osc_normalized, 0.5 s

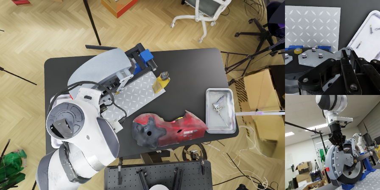R 494 264 289, 7 4 -100, -45 89 0, 13. Camera 461 135 904, 15 -15 -98, -13 -98 13

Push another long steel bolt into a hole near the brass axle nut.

[0.069, 0.035, 0.002, 0.000, 0.000, 0.000, 1.00]
